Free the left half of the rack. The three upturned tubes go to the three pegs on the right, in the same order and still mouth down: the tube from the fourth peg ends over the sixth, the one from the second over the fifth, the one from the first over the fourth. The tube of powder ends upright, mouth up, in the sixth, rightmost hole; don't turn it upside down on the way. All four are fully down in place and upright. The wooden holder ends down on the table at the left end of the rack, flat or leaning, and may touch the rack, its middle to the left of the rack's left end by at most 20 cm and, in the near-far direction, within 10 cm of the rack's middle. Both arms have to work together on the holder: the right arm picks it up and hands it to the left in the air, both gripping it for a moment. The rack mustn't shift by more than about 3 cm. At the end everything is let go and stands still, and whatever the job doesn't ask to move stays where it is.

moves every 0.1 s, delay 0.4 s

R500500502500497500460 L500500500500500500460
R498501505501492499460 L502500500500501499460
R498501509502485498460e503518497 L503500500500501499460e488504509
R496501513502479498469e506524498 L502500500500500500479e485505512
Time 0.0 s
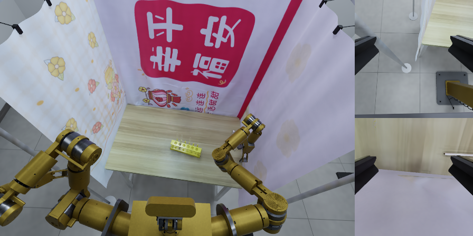C556 R613817383499600501502499600092e560743351 L358736330500584554600500500091e401657329

R500504516502473496486 L501501499499499499495
R500504519503468495495
R498503520503466495500
R498503520503466496500e509522498 Le486505509
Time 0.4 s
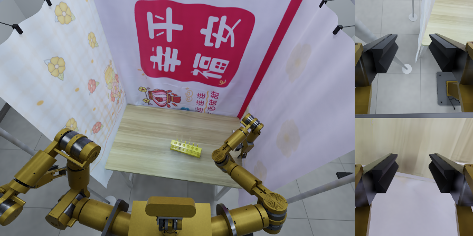C556 R612817387500600504482496598035e560746350 L358736330500584555600500500039e400658330

R500503520504466496500e514525500 Le485505510
R506503519504466494500
R504503519503466495500
R504503519503467496500
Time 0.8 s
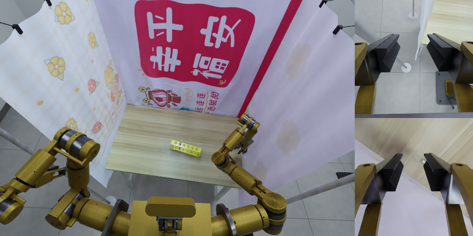C556 R611818396503599510436494576030e562752349 L358736330501584554600500499039e398659332

R505503516503473496500e518515504
R505503513502478497500e518515503 Le490503506
R506503509501484497500 Le490503505
R503501506501491498500
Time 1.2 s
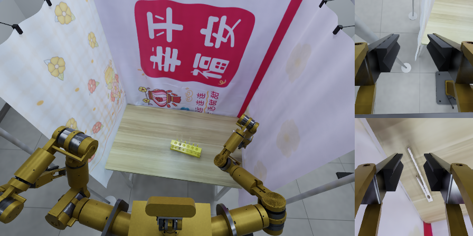C556 R613819404503598518406496534030e567759349 L358736330501584554600499500039e395660334

R500501502500495499500
hold
hold
hold
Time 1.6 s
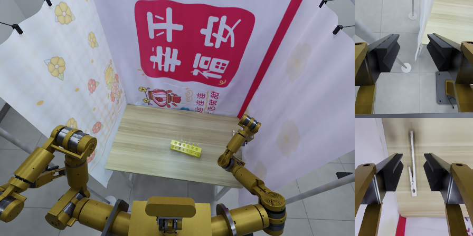C556 R614819409502598521401499512030e572762350 L358736330501584554600499500039e393660335

hold
hold
hold
R500506499
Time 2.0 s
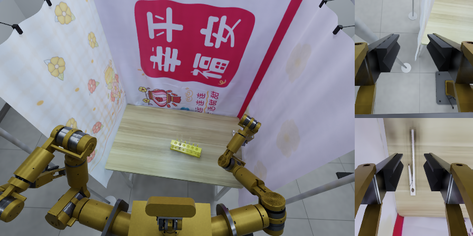C556 R615819409502598521400500509030e573763350 L358736330501584554600499500039e393660335

R501511498
R501523495500499499500
R500532493500498498500
R499532493
R499528495
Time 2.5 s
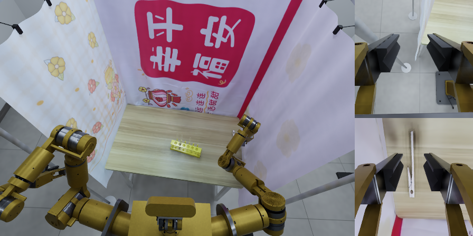C556 R615822408502598520400500508030e572765349 L358736330501584554600499500039e393660335

R500519497
R500512498
R500505499
R499502499
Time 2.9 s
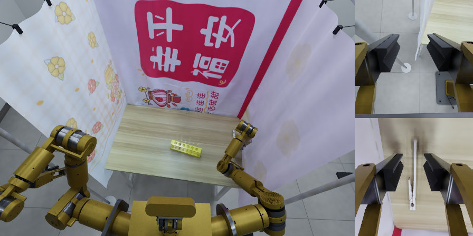C556 R615834407504598521400502507030e572771345 L358736330501584554600499500039e393660335

hold
hold
hold
R499500500500500500470 L500496497498498501500
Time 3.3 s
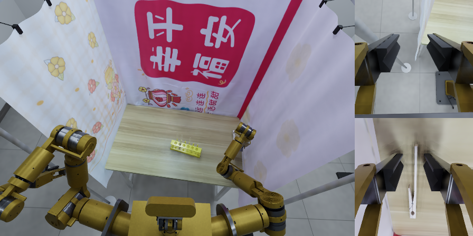C556 R616836407504598521400502507030e572774343 L358736330501584554600499500039e393660335

R499500500500500501470 L501493493495496502500
R498500501500500502483 L504485483489490504500
R499500501 L506478475484486505500
L507472467479483508500
Re496494502 L509467462475479509500
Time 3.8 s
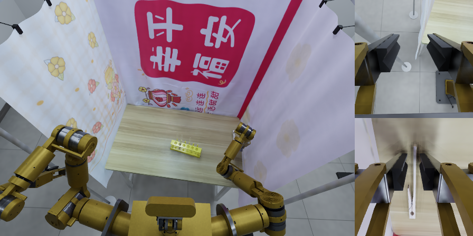C556 R615836407503598521400502507003e572774343 L358735329498586551600500503039e395663337

Re496494502 L513466462474479508500
R497500500 L516466463474479508500
R499494500 L522468466475478507500
R499488500 L529469470475478506500
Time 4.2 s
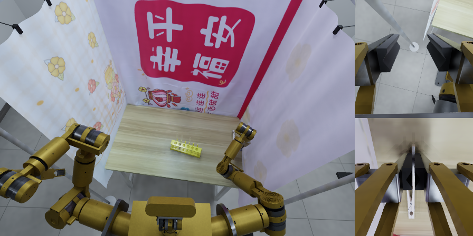C556 R615836407503598521400501507003e571773344 L361723316479595522595514527039e403671344

R497474501500497500498 L536469474475477506500
R494462501500495500498 L541471479476476505500
R483453501501485501498 L546473485477476504500
R473449500501476501498 L550475491477475504500
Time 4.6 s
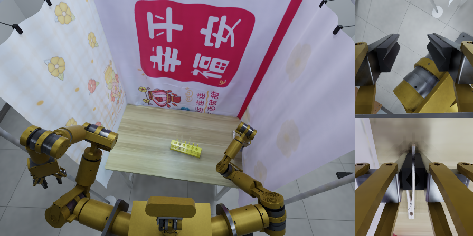C556 R614835406502598520400500507003e571770345 L371709301470593478580537547039e407681351

R469449499501473500498 L555478499479474505500
R466451498501470500498 L560482506480473505500
R465452498501470501498 L562490514483473504500e481527515
R465453498501470501498 L562497521486474503500e479524513
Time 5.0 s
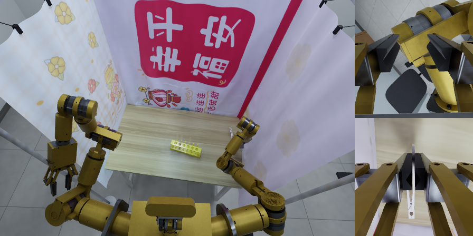C556 R606818405496598519401499484003e570762349 L390698294479576439557560556039e407691357

R464457498501469500498 L561504526491474504500
R463461498501469500498e486460501 L559510528494476504500
R462468497501470501498e483462497 L555516530497478503500
R457473495500470501498 L552521532500480503500
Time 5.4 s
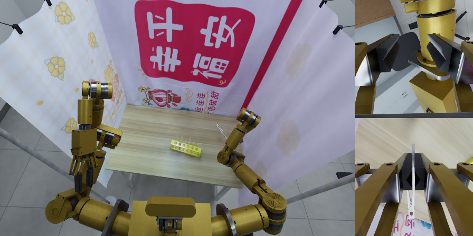C556 R591798403488598515419499441003e569749353 L417693298504558419530577556039e402702363

R457479495500469500498 L551525534503481504500
R459483495501469500498 L548528534506483504500
R459488494500469501498e484474490 L545531535508485504500
R458491494500469501498e484472489 L542534536510486504500
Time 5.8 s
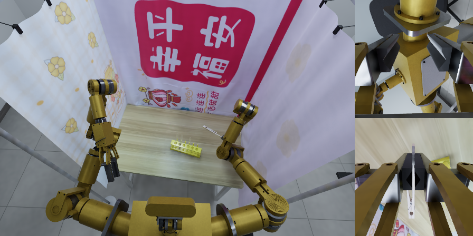C556 R576785402482598508454499411003e565736354 L443700310529555422506580559039e398708366

R454492492500469501498 L540536538512488505500
R455492493500469500498 L538537539514489505500
R463493494500473500498 L537537540515490506500e506491496
R471494494500478500498 L534538541516492506500
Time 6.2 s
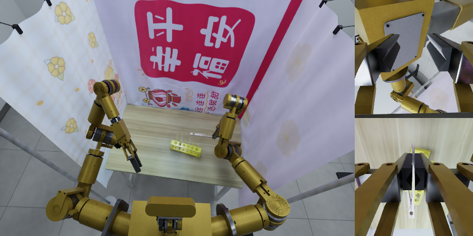C556 R558781400480598499500499400003e560726351 L463713325543566438487572568039e398709366

R480495497500486500498e496476493 L532538543517492507500
R488496498500491500498e496479493 L531537544518493507500
R492497498501495500498 L530536543518495507500
R497498499 L530538544518495507500
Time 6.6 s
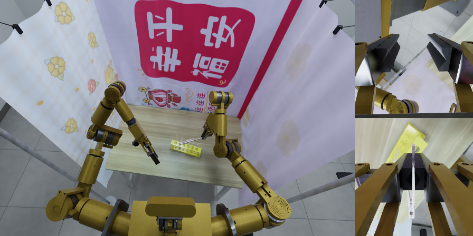C556 R542779398481598491540499408003e558718349 L480729342546580462471554579039e401706364

L529538544517495507500
L528538542516497507500
L526534536513497506500
L522531531511497506500
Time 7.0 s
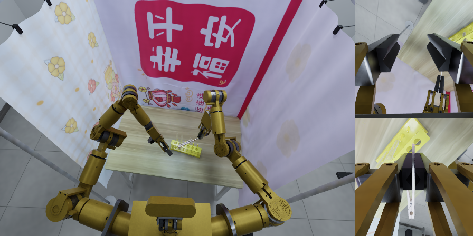C556 R539778397483598490547499412003e557712348 L494745362540591490459528587039e409704361

L515522520508498504500
Re499494498 L509513510504499502500e507498496
Re499494498 L504506505e501496498
R497499498 L499501503
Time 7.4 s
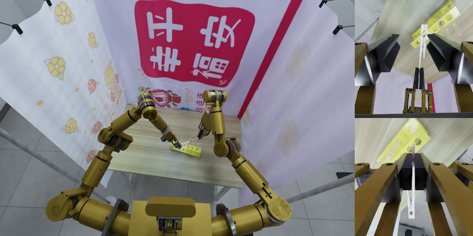C556 R539778397483598490547499412003e557712347 L505759379532594512453505588039e418705358

L500500500
hold
hold
hold
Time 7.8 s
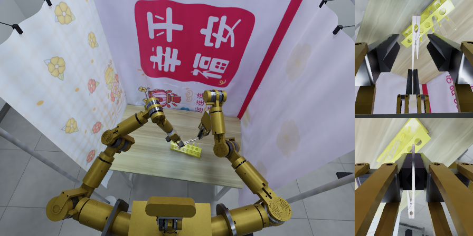C556 R539778397483598490547500412003e556711347 L507763382530594516452501588039e421705356

hold
hold
L501504501
L502507502
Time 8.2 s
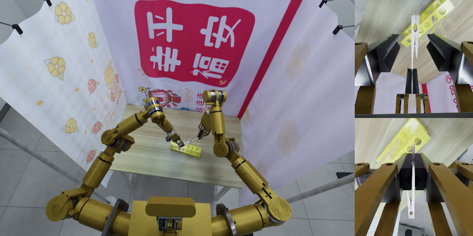C556 R539778397483598490547499412003e556711347 L507763382530594516452501588039e421705356

L505516505500501500500
L508525507
L508528505500501501500
L508528504
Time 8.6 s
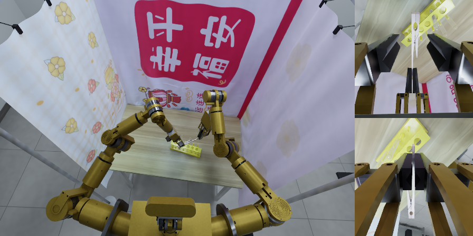C556 R539778397483598490547499412003e556711347 L508764382531594516452501588039e421706356

L506520502
L503513501e499501501
L501506500e497497501
L498502502
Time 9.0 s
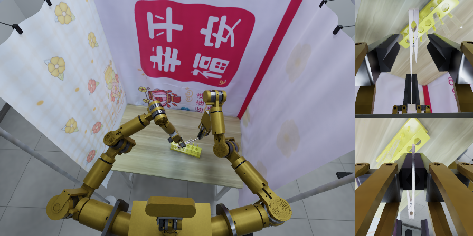C556 R539778397483598490547499412003e556711347 L512774385531594516453500589039e423710357

hold
hold
hold
L500499500500500500467
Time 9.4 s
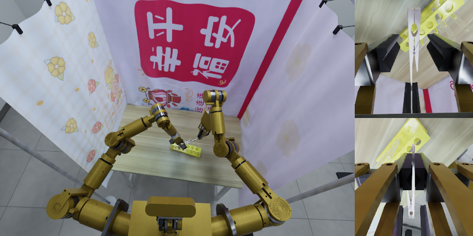C556 R539778397483598490547499412003e556711347 L512778385530594516453500588039e423712357

L500498500499500501467
L500499500499500501479
L501500499500500500494
L500500499500500500494
L500500500500500500493
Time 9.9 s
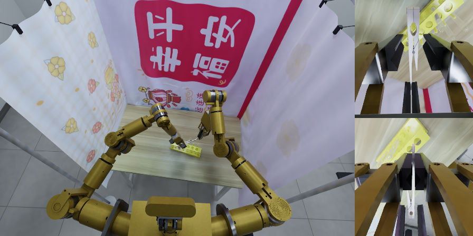C556 R539778397483598490547499412003e556711347 L512778386529594515453500589014e423712357

hold
hold
hold
hold
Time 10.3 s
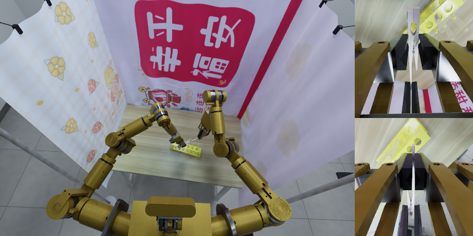C556 R539778397483598490547499412003e556711347 L512778385529594515453500588014e424711356

R500500500500500500531
R500500500500500500531
R500500500499500500524
R500500500500500500505
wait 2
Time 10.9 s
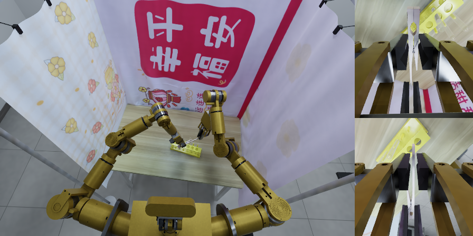C556 R539778397483598490547499412018e556711347 L512778385529594515453500588014e424711356

hold
R502493501 L496501501500497500490
R503486502 L492503502500494500490
R500489503496513501500 L483507505500488500490
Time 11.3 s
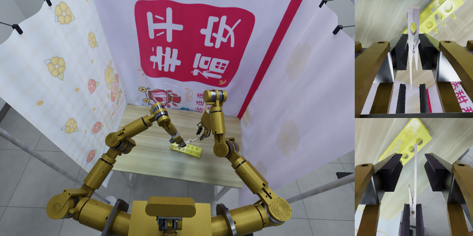C556 R539777398483598491547500412032e556710347 L512778385529594515453500588014e424711356

R497494504492525501500 L475510508500482500490
R494503503490533501500 L467513510500476500490
R492511502488539501500 L461516512501472500490
R489515503487541501500 L459521512501471500490
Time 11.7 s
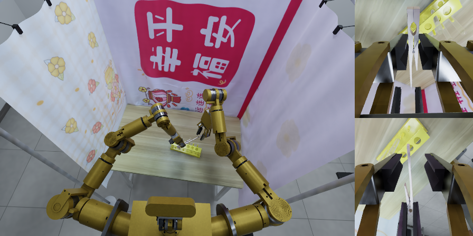C556 R538774397482598489539497408032e558708347 L509778386528594518444501583014e421712358

R489515502487541500500 L458525512500470500490e481504507
R490514502486540500500 L458533512500471500490e484508506
R490513502485539501500 L458539514500471501490
R491510502484539500500e499503501 L464548510500476501490
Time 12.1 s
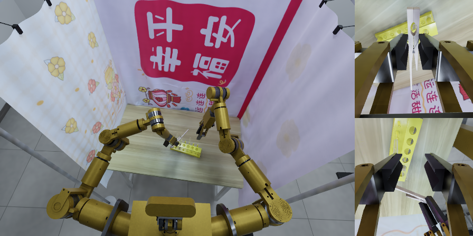C556 R535777399472595485483480404032e562707350 L494785391518594528415501552014e413714362

R491509503483539500500e499502501 L471554507500480501490
R491506503483538500500 L475557504499483500490
R493506503482538500500 L479556503499486500490
R493504503481538500500 L485549501499491501490
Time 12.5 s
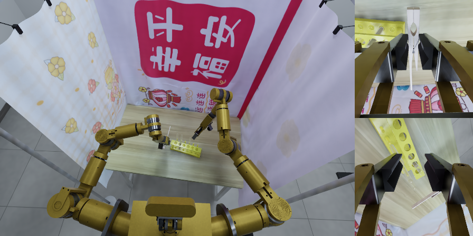C556 R532782401462591485430461440032e562711351 L477801396505594534401501512014e407720364

R493504504480538500500 L491543499499495501490
R494503505479537500500 L496533499
R495503505478537500500 L498525498
R495503504478536500500e501512503 L499515499
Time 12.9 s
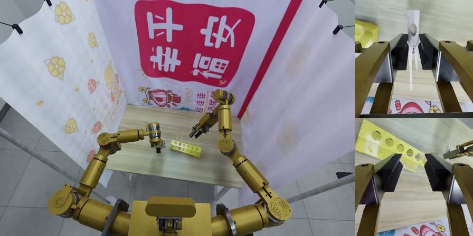C556 R528784402452587485412452502032e562712351 L469823398497594534400500491014e405732365

R496502504478536500500e500513503 L499510499
R499505506477535499500 L500505499
R496503505476535500500 L500502499
R497505504479530500500
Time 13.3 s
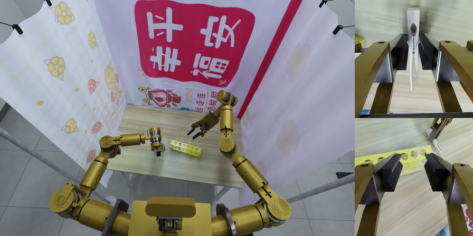C556 R524785404444582487428460557032e563713352 L468833398496594533401500489014e406738365

R497508503483525501500e496515499
R498513502491513501500e496519500
R501519500
R501511499
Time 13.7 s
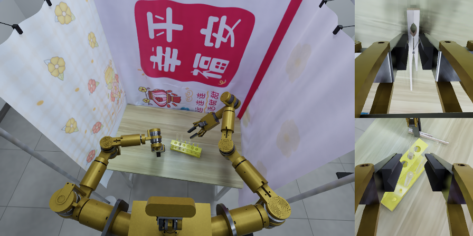C556 R524786407437577491476492597032e563717353 L468835398496594533401500489014e406739365

R500504499
hold
hold
hold
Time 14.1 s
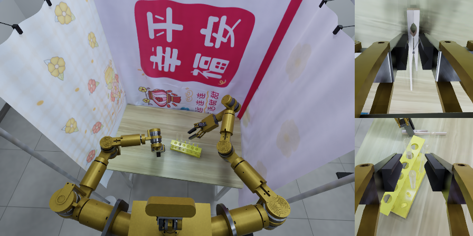C556 R523792407436576492487500599032e562722353 L468835398496594533401500489014e406739365

R500506500 L500500500500500500522
R500512501 L500500500500500500522
R500519500 L500495498500500500518
R501523499 L500489497
R501521499 L501476493
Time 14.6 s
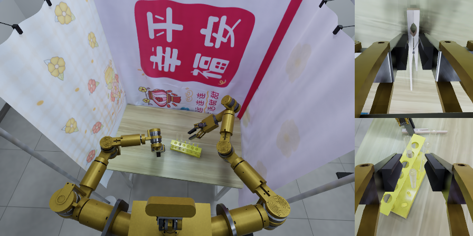C556 R523792407436576492487500599032e562723353 L468835398496594533401500489016e406739365

R500517499 L502465490
R500509499 L504461490
R500503499 L503461491
L503472494
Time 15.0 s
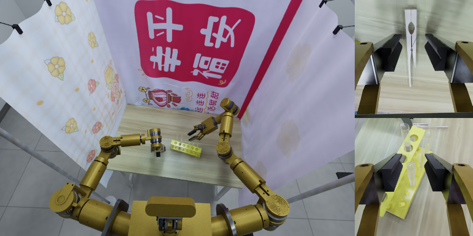C556 R523800408436576492487500599032e562727353 L467831396495594533401499489033e406736365

L503482497
L501491499
L501497500
hold
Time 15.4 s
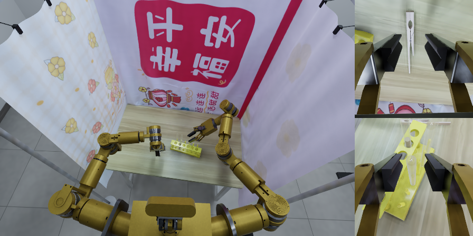C556 R523803407436576492487500599032e562729353 L468816393496594533401500489033e406729365

hold
R500500500500500500475
R500500500500500500475
R500500500500500500486
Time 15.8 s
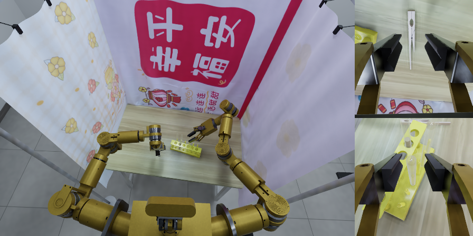C556 R523803407436576492487500599032e562729353 L468815392496594533401499489033e406727365

hold
R500500500500500500495
R500500500500500500495
hold
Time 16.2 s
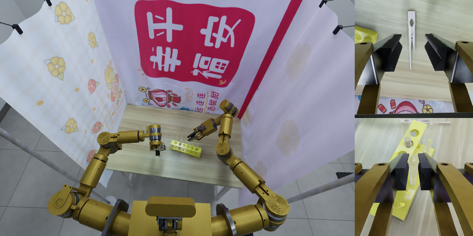C556 R523803407436576492487500599013e562728353 L468815392496594533401499489033e406727365

hold
R500493500
R500486500
R500470501
R500456501
R500449502
R500450502
R506464500
R512477499
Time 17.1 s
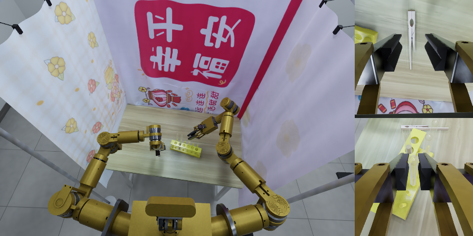C556 R522792407435576492487500599013e562723353 L468815392496594533401499489033e406727365

R524489495
R534497491
R529508492
R522516495
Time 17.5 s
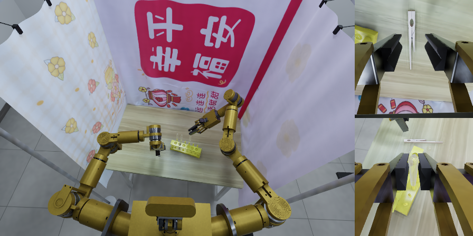C556 R524777406436576491487500599013e564714353 L468815392496594533401499489033e406727365

R511517497e500519503
R503515499e498517501
R502511500
R501503500
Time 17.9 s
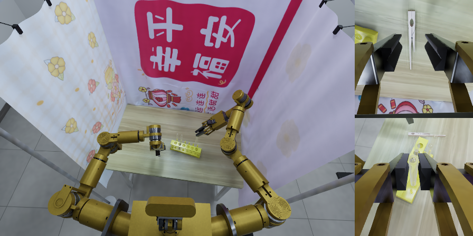C556 R536778403435576492487499599013e565716354 L468815392496594533401499489033e406727365

hold
hold
R502500500
R503500500
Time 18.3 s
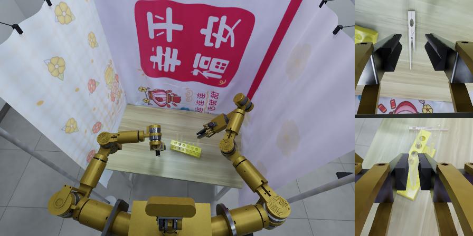C556 R537782402435576492487500599013e565720355 L468815392496594533401499489033e406727365

hold
hold
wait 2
R501502500
R501504500
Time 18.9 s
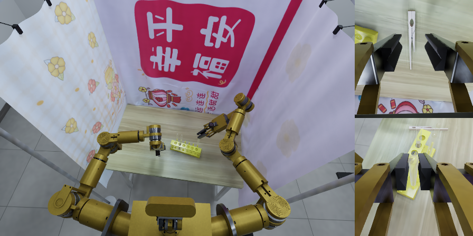C556 R538782402435576492487500599013e565721355 L468815392496594533401499489033e406727365

R501505500
R500505500
R500504500
R500504500
R500504500
R500504500
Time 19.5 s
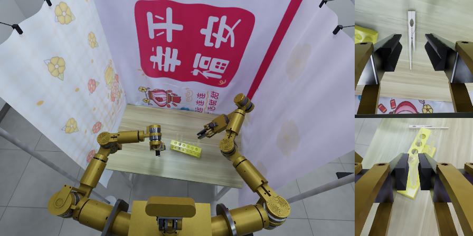C556 R538784402436576492487500599013e565721355 L468815392496594533401499489033e406727365

R500505500
R500505500
R499506499
R500508499
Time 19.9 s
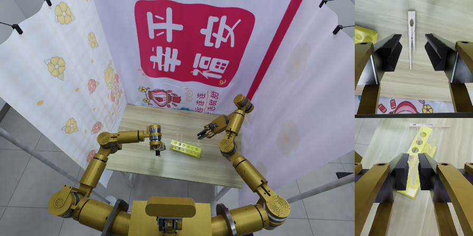C556 R539785402436576492487500599013e565723355 L468815392496594533401499489033e406727365

R500509500
R500509500
R500509499
R500509499
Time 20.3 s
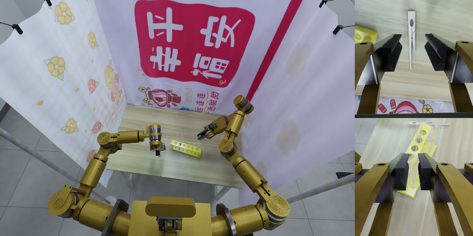C556 R539788402436576492487500599013e565724355 L468815392496594533401499489033e406727365

R499509500
R499508500
R500508499
R500509499
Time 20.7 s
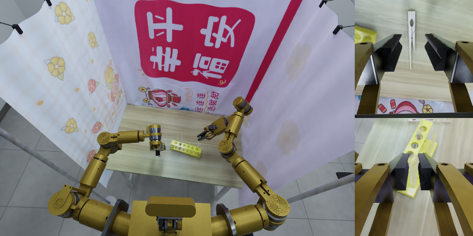C556 R539792402436576492487500599013e565727355 L468815392496594533401499489033e406727365

R499509500
R499509500
R500509499
R500509499
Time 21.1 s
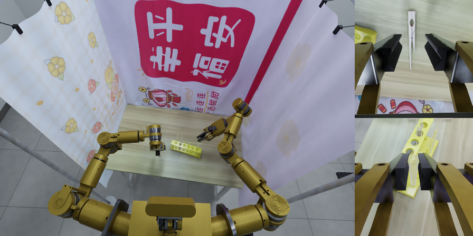C556 R539795402436576492487500599013e565729355 L468815392496594533401499489033e406727365

R500509500
R500508500
R500507499
R499506499
